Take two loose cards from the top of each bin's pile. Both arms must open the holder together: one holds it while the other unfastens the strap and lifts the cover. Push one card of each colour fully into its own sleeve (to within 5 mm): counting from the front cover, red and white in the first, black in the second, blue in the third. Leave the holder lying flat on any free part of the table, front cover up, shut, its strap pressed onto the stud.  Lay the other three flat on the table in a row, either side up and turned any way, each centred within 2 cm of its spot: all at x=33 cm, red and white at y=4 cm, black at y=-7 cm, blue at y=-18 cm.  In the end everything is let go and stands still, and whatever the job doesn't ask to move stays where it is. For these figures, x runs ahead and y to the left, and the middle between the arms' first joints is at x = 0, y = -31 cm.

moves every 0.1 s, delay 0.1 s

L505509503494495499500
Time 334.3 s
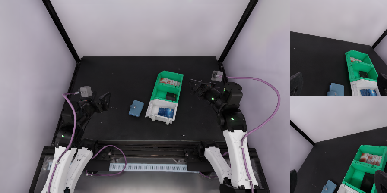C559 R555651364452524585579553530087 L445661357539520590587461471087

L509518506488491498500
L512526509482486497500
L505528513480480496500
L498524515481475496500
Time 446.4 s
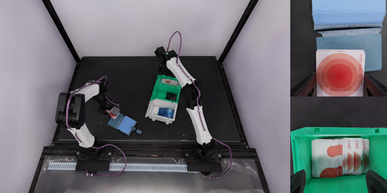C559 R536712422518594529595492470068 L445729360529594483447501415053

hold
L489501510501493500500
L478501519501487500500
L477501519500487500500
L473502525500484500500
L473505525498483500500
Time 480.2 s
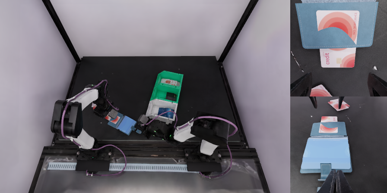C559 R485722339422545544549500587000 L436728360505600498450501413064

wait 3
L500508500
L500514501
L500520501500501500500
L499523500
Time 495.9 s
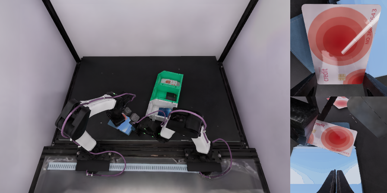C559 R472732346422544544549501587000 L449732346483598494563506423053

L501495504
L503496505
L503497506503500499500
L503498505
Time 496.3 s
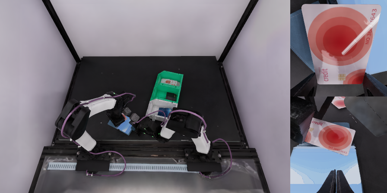C559 R472732346422544544549501587000 L449731346483598493563506423053

L502499504
L501500503
hold
hold
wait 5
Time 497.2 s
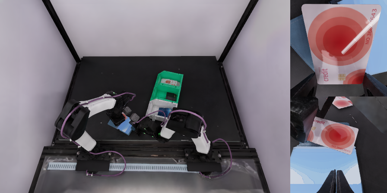C559 R472732346422544544549501587000 L450730347483598494563506423053

hold
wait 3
L497498500498500502500
L493496502496500504500
L490494502494499506500
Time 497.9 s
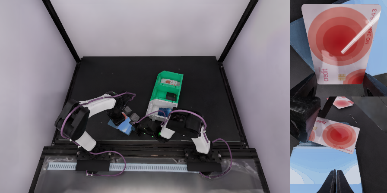C559 R472732346422544544549501587000 L450729348484599496563507423053

L486494500491500509500
L482497496488500511500
L480497494487500512500
L483499493489501509500
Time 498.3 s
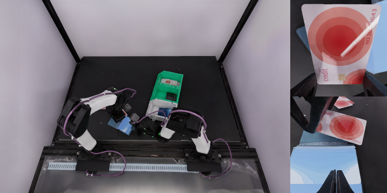C559 R472732346422544544549501587000 L449727351478597492564508424053

L486500491491501507500
L489501490492501505500
L491502491493501504500
L492502492494501503500
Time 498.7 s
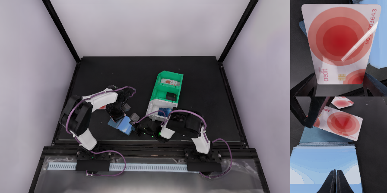C559 R472732346422544544549501587000 L447726351475596490564508424053

L492502493494501503500
L493502494495501503500
L495502495496501502500
L498501498
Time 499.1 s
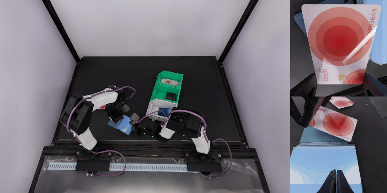C559 R472732346422544544549501587000 L445727349472595485563506423053

hold
hold
hold
hold
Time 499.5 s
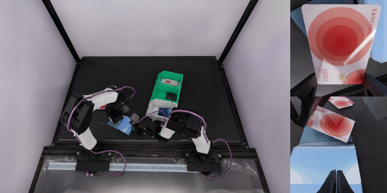C559 R472732346422544544549501587000 L445727349472595485563506422053

L500501501
L500503501
L500504501
L500506501
L500505501
L500504501
L501504501
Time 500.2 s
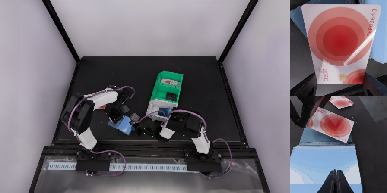C559 R472732346422544544549501587000 L445728349472595484563506422053

L501504501
L501504501
L501504501
L500503500
L500503499
L499502498
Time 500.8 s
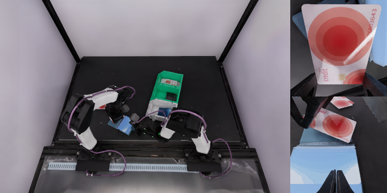C559 R472732346422544544549501587000 L445728350473595485563506423053

L499502498
L499501498
hold
hold
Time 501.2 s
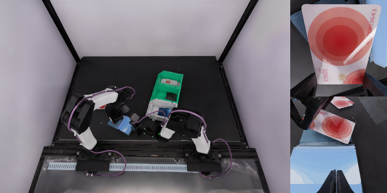C559 R472732346422544544549501587000 L445729349472595485563506422053

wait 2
L500502500
L500505500
L501506499
L502507499
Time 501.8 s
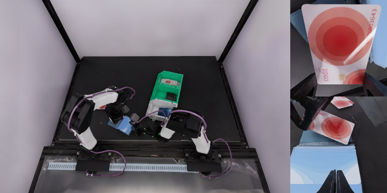C559 R472732346422544544549501587000 L445730349472595485563506422053

L503505499
L503503500
L503501500
L502501500
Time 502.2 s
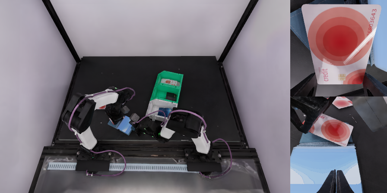C559 R472732346422544544549501587000 L445731349472595485563506422053

L502501499
L502501499
L502501499
hold
L502500499
L503500499
L504500498
L505501498
L504501498
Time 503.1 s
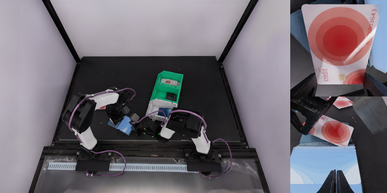C559 R472732346422544544549501587000 L445731349472595485562506422053

L503500499
hold
hold
hold
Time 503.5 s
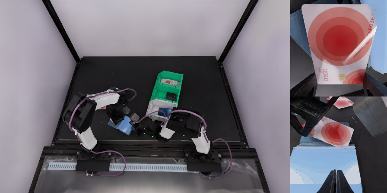C559 R472732346422544544549501587000 L446731348472595485562506422053

hold
L501498500
L501497500
L501496500
L501496500
L501496500
L500496500
L500496500
L500496500
L501496500
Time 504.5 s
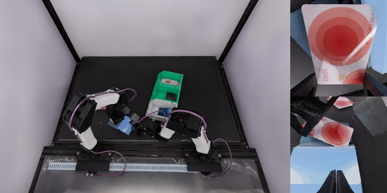C559 R472732346422544544549501587000 L446731348471595485563506423053

L501497501
L501497502
L501498502
L501498502
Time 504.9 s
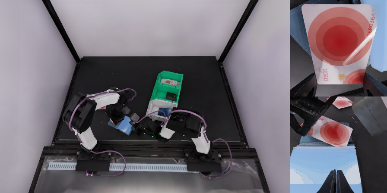C559 R472732346422544544549501587000 L446730348471594484563506423053

L501498502
L501498502
L501498502
L501498502
L501499502
L501499502
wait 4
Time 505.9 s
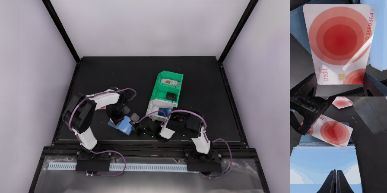C559 R472732346422544544549501587000 L446730348472595485563506423053

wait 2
L499502501501500499500
L497503502502500498500
L495503503502500498500
L493505503503500497500
L493504500
L493502497
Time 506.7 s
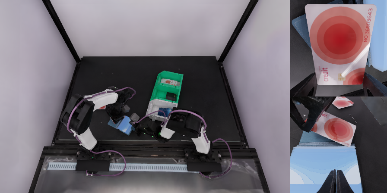C559 R472732346422544544549501587000 L446729350475596489564508424053

L494501494
L494501493497502501500
L496502491496501502500
L497503490496501502500
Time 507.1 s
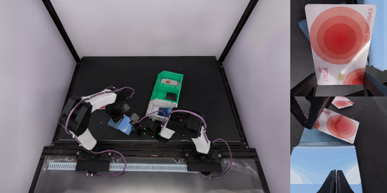C559 R472732346422544544549501587000 L446728351477597491564508424053

L497504490496501502500
L496504491496501502500
L496504492496501502500
L496504492497501502500
L495504492497501503500
L495504492497501503500
L496504492497501503500
L496504492497501502500
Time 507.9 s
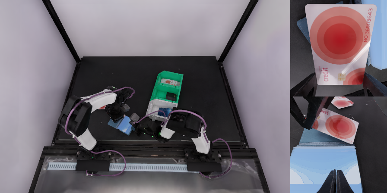C559 R472732346422544544549501587000 L446728350477597490564507423053

L496504493497500502500
L496503495
L498502498
L499502499
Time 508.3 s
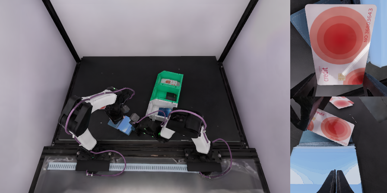C559 R472732346422544544549501587000 L446728349475596488563507423053

L499502500
hold
hold
hold
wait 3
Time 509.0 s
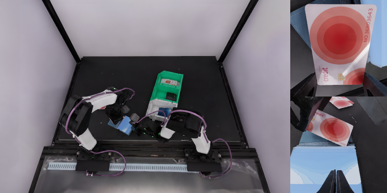C559 R472732346422544544549501587000 L445729348475596487563506423053

hold
hold
L500501500
L500502500
L500503500
L500503500
L500503500
L500503501
L501502501
L501502501
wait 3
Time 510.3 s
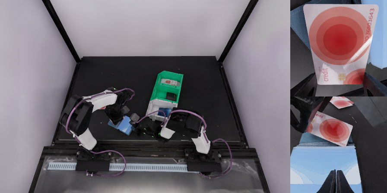C559 R472732346422544544549501587000 L445729348475596487563506423053

hold
L502500501
L502500500
L503500500
L503500500
L504500499
L505500499
L504500499
L503500499
L502499499
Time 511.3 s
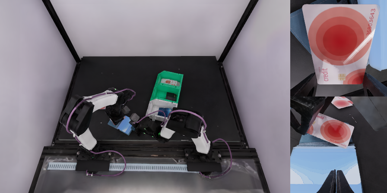C559 R472732346422544544549501587000 L446730348475596487563506422053

L502499499
L502499499
L501499499
hold
hold
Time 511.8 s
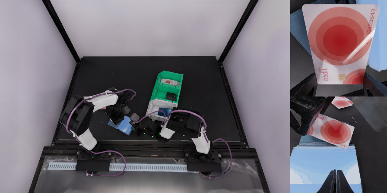C559 R472732346422544544549501587000 L446730348475596488563507423053

hold
L501499499
L502500498
L503500498
L503500497
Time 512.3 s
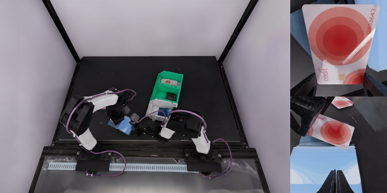C559 R472732346422544544549501587000 L447730348475596488564507423053

L504500497
L504500497
L503500498
L502500498
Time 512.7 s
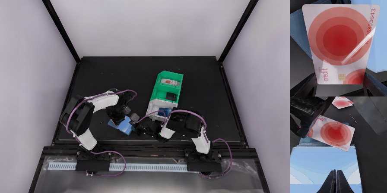C559 R472732346422544544549501587000 L447730347474596488564508423053

L502500498
L502500498
L502500498
L502500499
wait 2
L501498499
L501497499
L501497499
L501497499
L501497499
L501497499
L500497500
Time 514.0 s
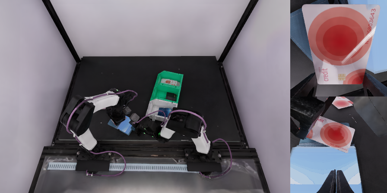C559 R472732346422544544549501587000 L448730347474596488564507423053

L500497500
L500497501
L500497501
L500497501
L500498500
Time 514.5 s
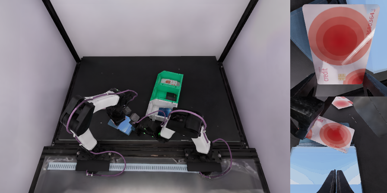C559 R472732346422544544549501587000 L448729347474596487564507423053

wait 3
L500501500501501498500
L500503500502501497500
L501505500503501495500
L501506499504501494500
L503507499504501493500
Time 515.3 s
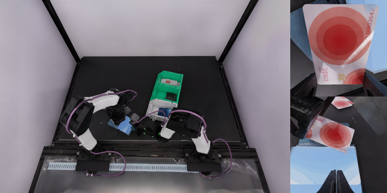C559 R472732346422544544549501587000 L448730347475596489563507423053

L505507498504501493500
L506508498503501493500
L507508498503500492500
L506508498502500493500
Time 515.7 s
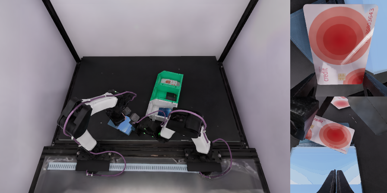C559 R472732346422544544549501587000 L448730347478597492563508423053

L506507499502500494500
L506506499501500494500
L506506499501500495500
L506506499501500495500
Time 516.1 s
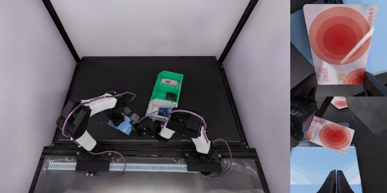C559 R472732346422544544549501587000 L448730346479598493563507423053

L506505499501500495500
L504504500501500496500
L503502501
L502500502
